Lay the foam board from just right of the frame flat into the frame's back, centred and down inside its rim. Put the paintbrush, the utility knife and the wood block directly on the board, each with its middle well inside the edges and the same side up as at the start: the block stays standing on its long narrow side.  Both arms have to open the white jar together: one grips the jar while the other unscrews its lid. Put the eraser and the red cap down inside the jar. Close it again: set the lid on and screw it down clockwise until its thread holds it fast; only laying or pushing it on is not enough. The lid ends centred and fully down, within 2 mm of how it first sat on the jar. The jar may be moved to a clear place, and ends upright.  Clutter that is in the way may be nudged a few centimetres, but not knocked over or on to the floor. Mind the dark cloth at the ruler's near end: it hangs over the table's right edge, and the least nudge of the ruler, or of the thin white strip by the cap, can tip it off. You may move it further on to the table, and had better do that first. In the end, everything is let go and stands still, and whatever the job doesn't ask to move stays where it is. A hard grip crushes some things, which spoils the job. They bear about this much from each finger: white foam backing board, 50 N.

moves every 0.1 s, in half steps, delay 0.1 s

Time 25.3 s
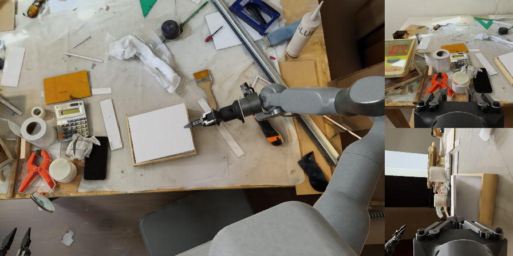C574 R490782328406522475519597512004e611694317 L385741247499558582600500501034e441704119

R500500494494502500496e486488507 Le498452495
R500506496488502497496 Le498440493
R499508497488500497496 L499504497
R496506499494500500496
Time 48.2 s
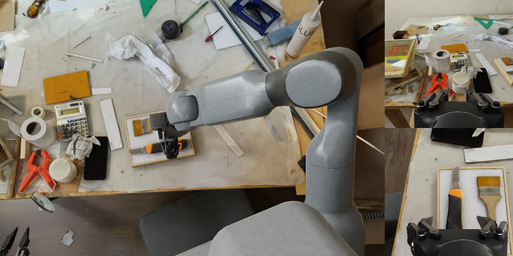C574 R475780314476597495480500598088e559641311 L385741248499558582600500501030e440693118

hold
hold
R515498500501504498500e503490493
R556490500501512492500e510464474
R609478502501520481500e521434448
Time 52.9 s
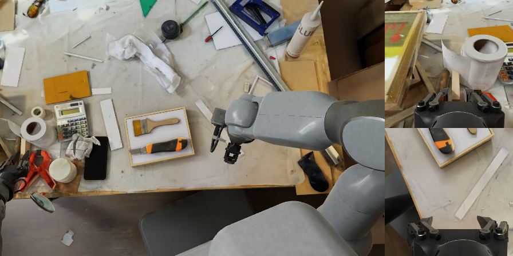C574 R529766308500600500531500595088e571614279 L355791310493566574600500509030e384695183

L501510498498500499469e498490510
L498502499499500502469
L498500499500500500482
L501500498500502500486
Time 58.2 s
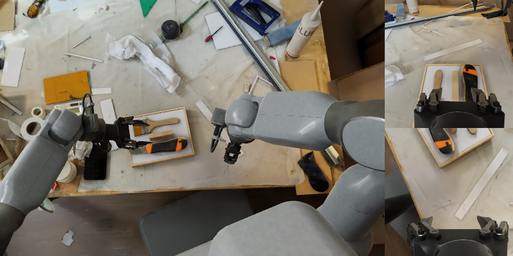C574 R529766308500600500531500595088e571614279 L463775321573567514520500402065e388692232

L503498499500500500518
L502498501500500500508
hold
hold
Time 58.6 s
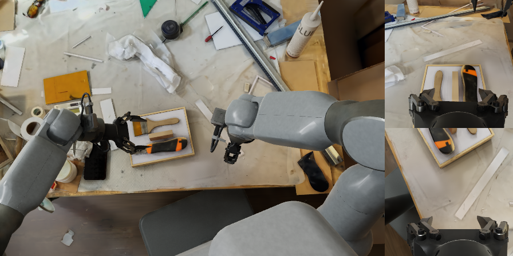C574 R529766308500600500531500595088e571614279 L463775321573567514520500402088e387692231

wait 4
L479500498499496497500e496500488
L426504490497488490500e488502461
L351510475498474482500e478504425
L288520455499464480500e474506397
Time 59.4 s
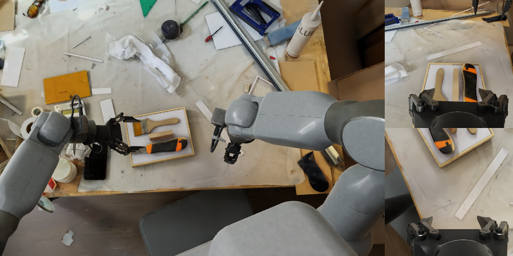C574 R529766308500600500531500595088e571614279 L454773320576562518524498403088e386692225

L258522426503460482500e479508384
L255520401508458486500e487506381
L275522383508460490500e495506388
L320520388508468497500e501504410
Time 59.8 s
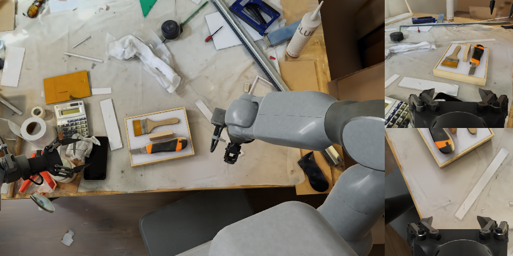C574 R529766308500600500531500595088e571614279 L408775304576550541549498413088e382693204

L389516422504480500500e502502445
L457508466500492500500e502500479
L492504493
hold
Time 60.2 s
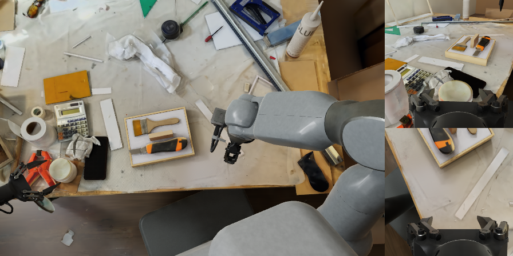C574 R529766308500600500531500595088e571614279 L388777291571548551559500419088e382694193

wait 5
L503512503
L503524508
L502520505
L507516505
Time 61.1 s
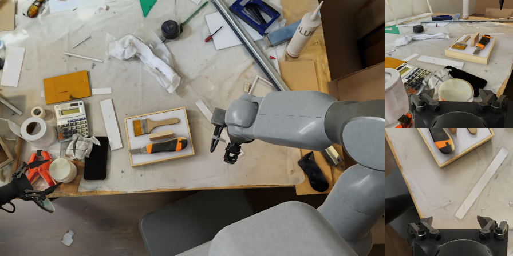C574 R529766308500600500531500595088e571614279 L389780292571548551558500419088e382694195

L513516511
L518518509
L518518509
L518520509
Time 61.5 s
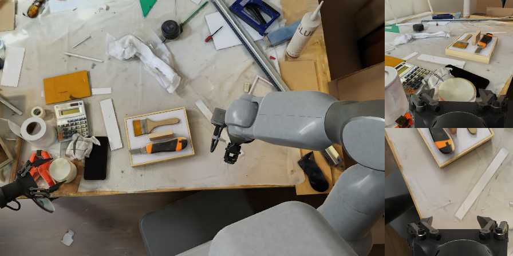C574 R529766308500600500531500595088e571614279 L391783294571548552559500419088e382695197

L517518507
L510510502500500500460
L503504499500500500460
L501502498499500502460
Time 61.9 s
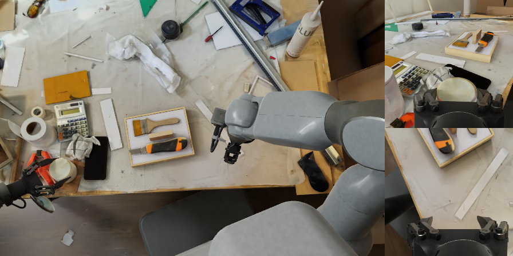C574 R529766308500600500531500595088e571614279 L394785296571548552559500419076e382696198

L501502498499500502460
L501502498500500500460
L499502497500500500460
L499476497
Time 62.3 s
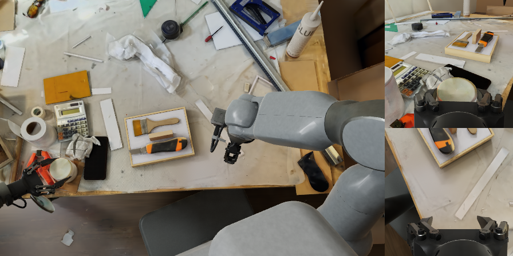C574 R529766308500600500531500595088e571614279 L394785296571548551559500419075e382695197

L499448497
L500426504
L503424508
L502452507
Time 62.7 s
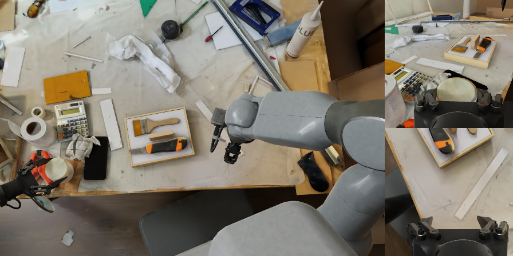C574 R529766308500600500531500595088e571614279 L393776295571549551559499419075e382693193

L502480507
L501494503
L501496503
L501496503
L501496503
L499496502
L499496502
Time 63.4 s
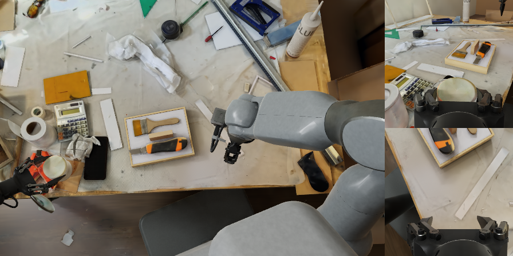C574 R529766308500600500531500595088e571614279 L394772295571548551559500419075e383692191

hold
hold
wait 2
L508500507e499500502
L532496528501500498490e499500508
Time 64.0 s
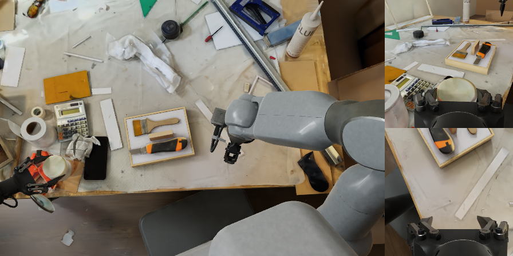C574 R529766308500600500531500595088e571614279 L394772296571548551559500419075e383692191

L570494551502500494490e498498516
L611492567505502493490e498496527
L641490573503502493490e498496532
L666486570503502493490e499496536
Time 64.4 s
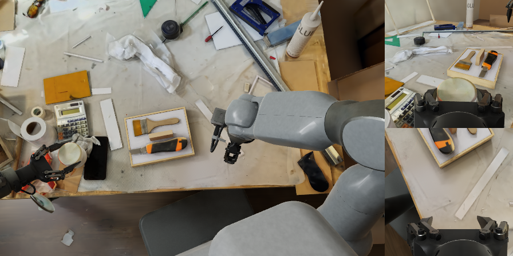C574 R529766308500600500531500595088e571614279 L409771307571545554560500420075e382691195

L687482561503504493490e499496540
L701482541501506492490e499496545
L702480522500506494490e501496546
L700478499499506497490e502496544
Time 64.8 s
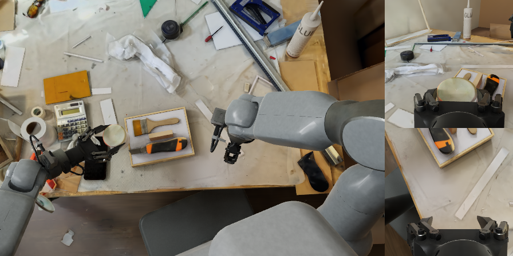C574 R529766308500600500531500595088e571614279 L444767320572542555561500421075e382691203

L689476480501506498490e503496542
L671474464503508499490e504494538
L642480455499508502490e504496534
L615484453499508502490e503496529
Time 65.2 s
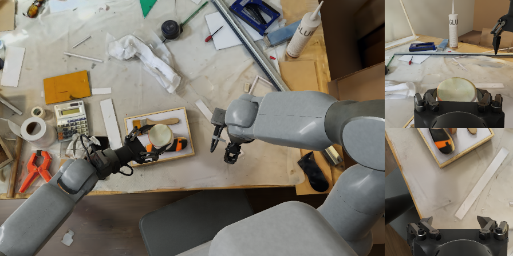C574 R529766308500600500531500595088e571614279 L479763318573541554559500420075e383690211

L586482461502506501490e504498523
L551492473e501498513
L522498487e502500507
L506502496
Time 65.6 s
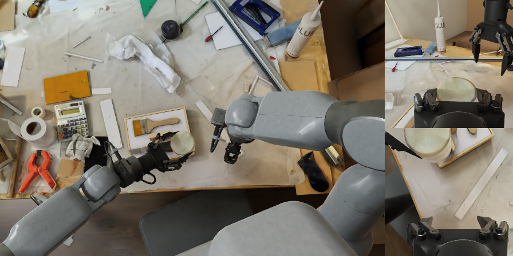C574 R529766308500600500531500595088e571614279 L493760312574542552557501418075e383689215

L503502497
L503502497
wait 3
L516514498e503502519
L556542494497502503490e514510563
L605572479493504506490e529522612
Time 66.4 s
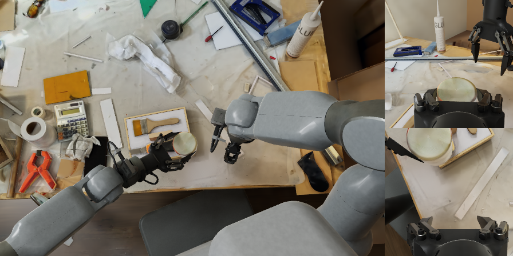C574 R529766308500600500531500595088e571614279 L496762312574542553557502418075e385690219

L639586458491506505490e548536639
L646584439490508503490e563546639
L626566438492508503490e565544614
L583540453497506503490e548532570
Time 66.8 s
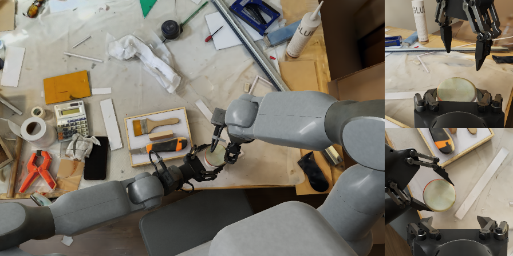C574 R529766308500600500531500595088e571614279 L523778304574547548555501416075e394696243

L535516477e519514527
L504504495
hold
hold
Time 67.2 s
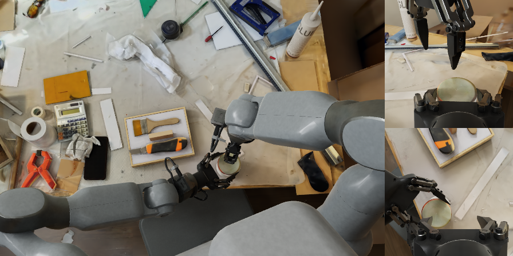C574 R529766308500600500531500595088e570614280 L530782300574549546553500415075e399700251

hold
R498508493 L499510502
R497514486 L499520502
R498518478 L500526500
R498512482 L501516498e515484523
R499510487e508506512 L501512498e518476526
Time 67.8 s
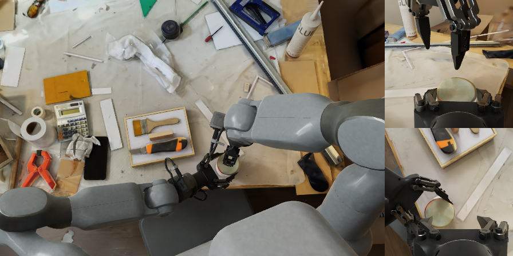C574 R528768306500600501531499595088e569614280 L530785300574548546553500415075e400701252

R499508491e510508513 L497510501
R498506488 L497508501500500500514
R500504494 L497506501500500500509
R500502496 L498506499499500502507
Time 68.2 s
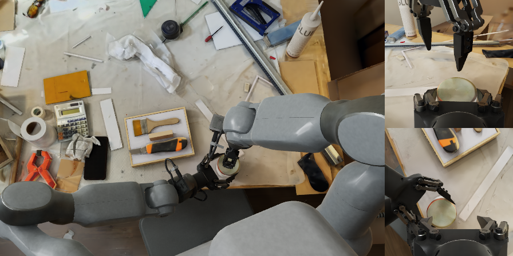C574 R528769305500600501531499595088e570615282 L530786300574548547553500415079e401698255

R500502496
R500502496
R500502496
R498506493 L500508500
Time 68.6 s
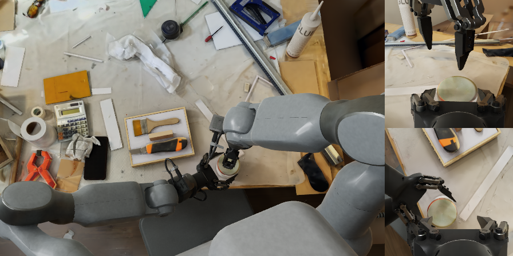C574 R528770305500600500531500595088e569615282 L530786300574548546553500415083e402699255

R498510488 L500514500
R499512487 L500518500e514492518
R499510487 L499516502e517486522
R500508489e509508514 L497514503
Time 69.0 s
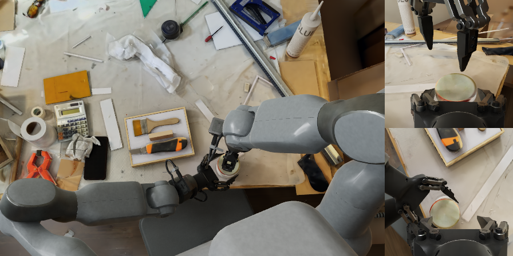C574 R527771303500600500531500595088e569615283 L530789300575548546553500415083e403699257

R499508491e513510516 L497512503
R498508488 L499508502
R499506491 L500508500e511490515
R498506493 L499508502e515486517
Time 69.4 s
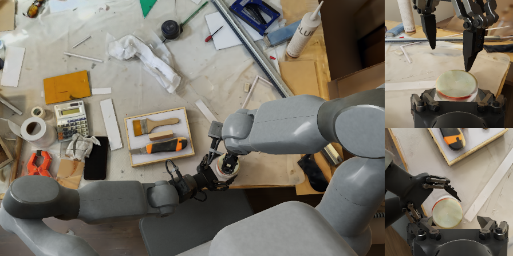C574 R527773302500600500531500595088e569617285 L530791300574548546553500415083e405698259

R498506493 L497510503
R499508491e506506511 L497510503
R499508491e508508512 L497510501
R498508488 L500510500e512494513
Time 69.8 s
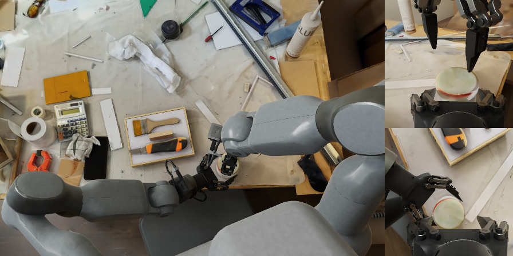C574 R527774301500600501531499595088e569617286 L530792300574548546553500415083e406697261

R499506491 L500510500e515490517
R499506491 L497510503
R499506491 L497510503
R501506492e506508511 L499508502
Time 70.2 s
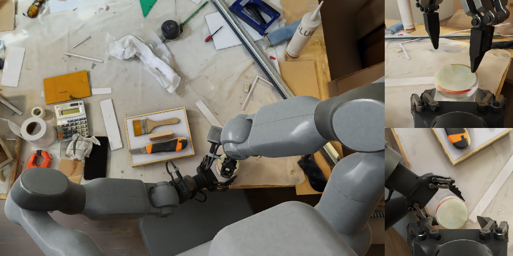C574 R526775299500600500531500595088e569618288 L530794300574548546553500415083e408696263

R501504496e509506510 L500506500500500500460
R500502496 L499502502500500500460e508494507
L499502502500500500460e508492507
L497502501500500500460
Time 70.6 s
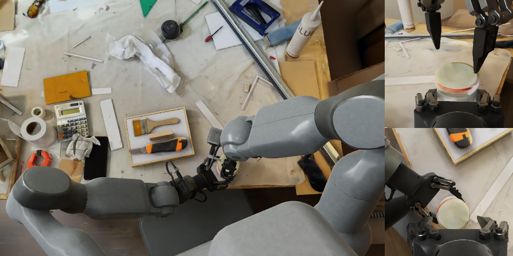C574 R526776298500600500531500595088e570619289 L530795300574548546553500415071e409697263

L497502501500500500460
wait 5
R501508498
R501516498
R503518499
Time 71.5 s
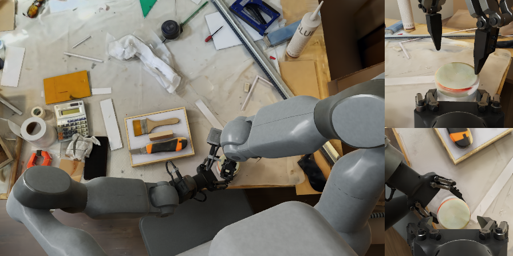C574 R526777298500600500531500595088e569620290 L530795300575548546553500415071e409696264

R505516498e503514519
R504514500e507514520
R501512496
R501512498
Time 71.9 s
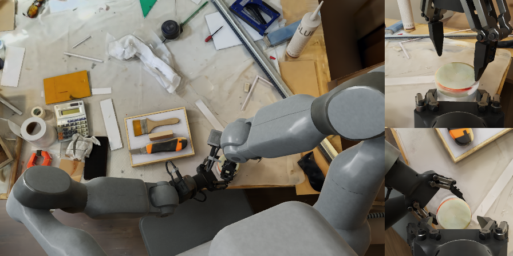C574 R527780298500600500531500595088e569622293 L530795300575548546553500415071e409696264

R500512500
R500510500
R501510503
R501510503e507512514
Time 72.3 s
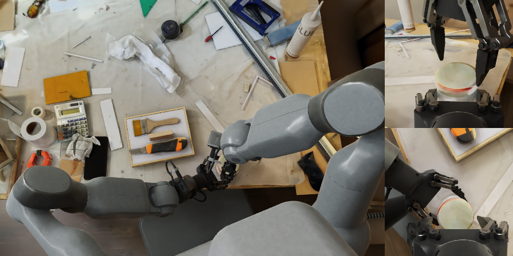C574 R527782297500600500531500595088e569624295 L530795300575548546553500415071e409696264

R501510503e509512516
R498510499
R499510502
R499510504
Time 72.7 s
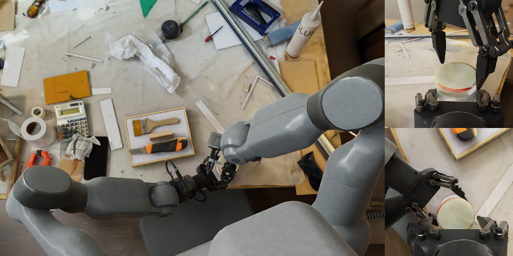C574 R527784297501600500531500595088e569626298 L530795300575548546553500415071e409696264

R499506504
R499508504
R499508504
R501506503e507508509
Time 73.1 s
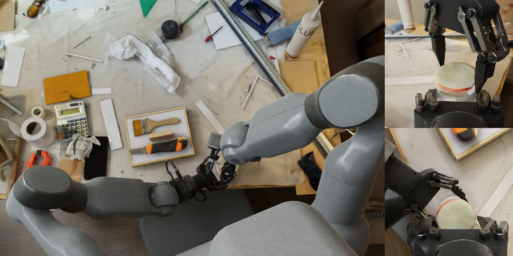C574 R527785297500600500531500595088e568627299 L530795300575548546553500415071e409696264

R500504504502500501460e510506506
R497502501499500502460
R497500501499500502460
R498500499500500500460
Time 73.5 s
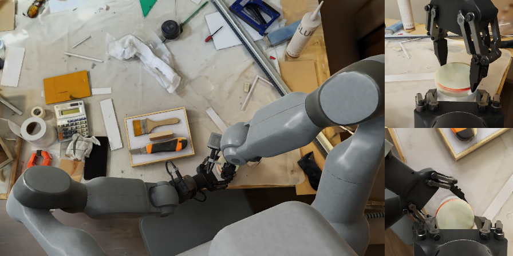C574 R527786298500600500531500595075e569628300 L530795300575548546553500415071e409696264

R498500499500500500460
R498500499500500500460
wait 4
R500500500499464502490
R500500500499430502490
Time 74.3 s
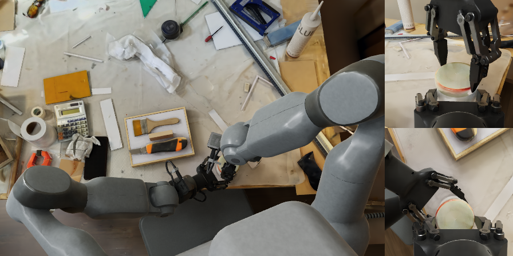C574 R527786298500600500525500597075e569628300 L530795300575548546553500415071e409696264

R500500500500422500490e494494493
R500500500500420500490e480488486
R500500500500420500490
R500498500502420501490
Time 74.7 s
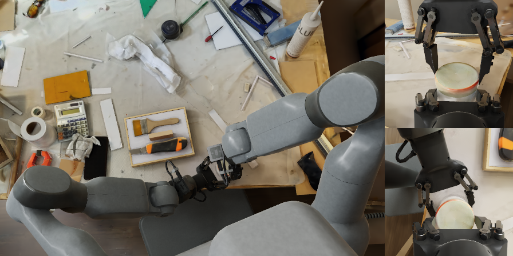C574 R527786298500600500467500594075e568627300 L530795300575548546553500415071e409696264

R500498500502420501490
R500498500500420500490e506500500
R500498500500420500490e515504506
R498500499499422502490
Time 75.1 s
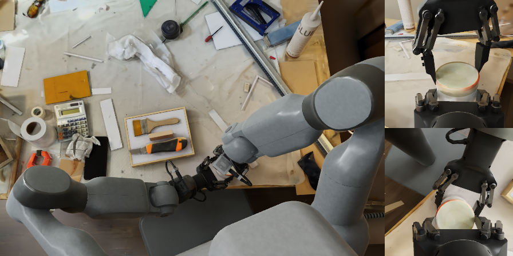C574 R527786298500600500418500557075e566626298 L530795300575548546553500415071e409696264

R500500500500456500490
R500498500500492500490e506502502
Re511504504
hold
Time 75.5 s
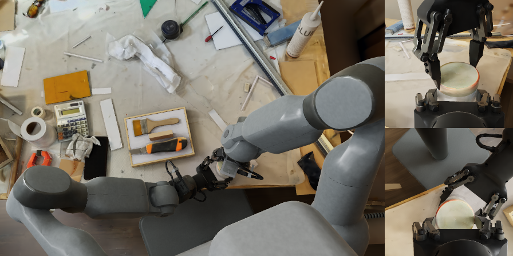C574 R527786298500600500406500534075e567626298 L530795300575548546553500415071e409696264

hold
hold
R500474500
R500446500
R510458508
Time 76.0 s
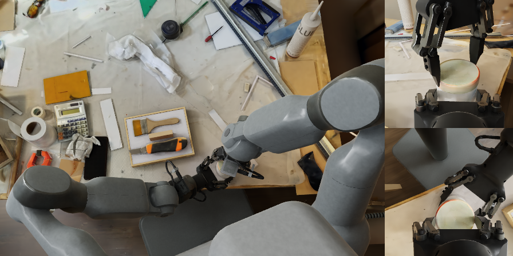C574 R528783298500600499406501534075e569625297 L530795300575548546553500415071e409696264

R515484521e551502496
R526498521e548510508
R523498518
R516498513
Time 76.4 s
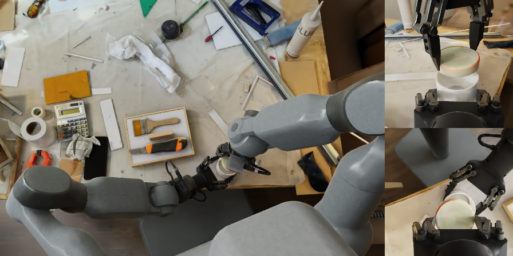C574 R531779300500600499406500534075e577623294 L530795300575548546553500415071e409696264

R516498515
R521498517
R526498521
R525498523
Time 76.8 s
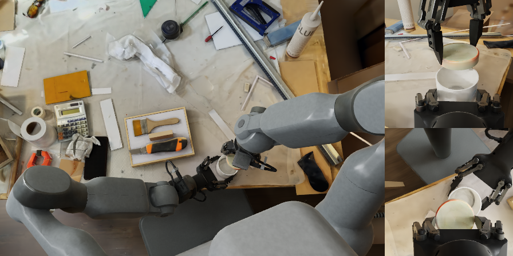C574 R535779302500600499406500534075e581623293 L530795300575548546553500415071e409696264

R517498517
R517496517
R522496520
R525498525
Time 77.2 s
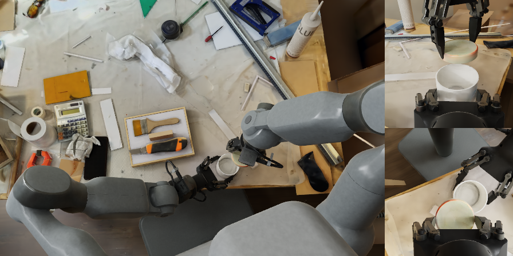C574 R539779304500600499406500533075e584623292 L530795300575548546553500415071e409696264

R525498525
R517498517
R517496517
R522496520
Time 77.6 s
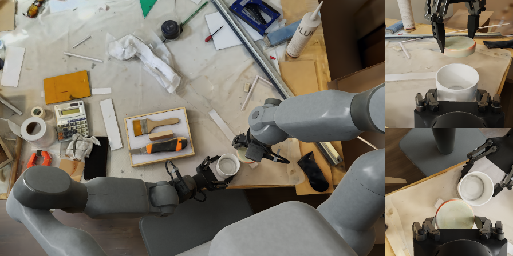C574 R543779307500600499406500534075e587623291 L530795300575548546553500415071e409696264

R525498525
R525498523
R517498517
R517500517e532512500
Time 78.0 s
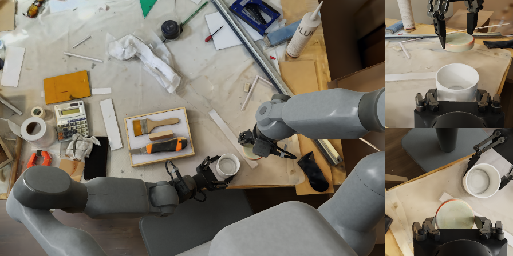C574 R548779310500600499406500534075e590624290 L530795300575548546553500415071e409696264

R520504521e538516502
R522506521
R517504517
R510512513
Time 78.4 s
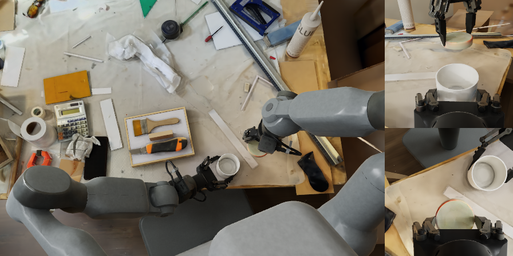C574 R552781312500600499406500534075e595626291 L530795300575548546553500415071e409696264

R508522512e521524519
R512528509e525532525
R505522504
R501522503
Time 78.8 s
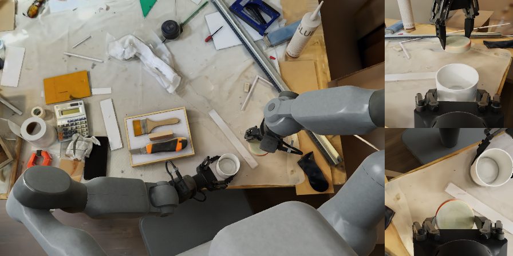C574 R553784314500600499406500534075e598630294 L530795300575548546553500415071e409696264

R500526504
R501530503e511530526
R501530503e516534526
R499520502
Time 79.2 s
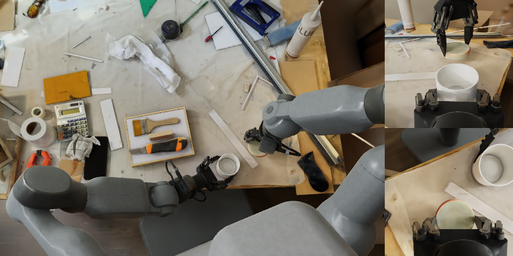C574 R554790314500600500406500534075e598634298 L530795300575548546553500415071e409696264

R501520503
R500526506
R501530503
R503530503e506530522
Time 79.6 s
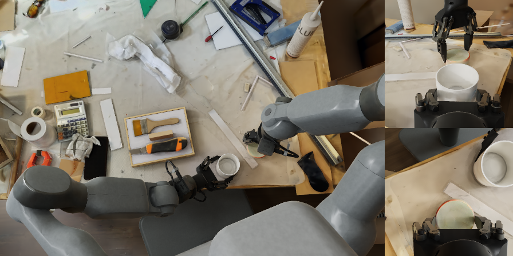C574 R553794314500600499406500534075e599638302 L530795300575548546553500415071e409696264

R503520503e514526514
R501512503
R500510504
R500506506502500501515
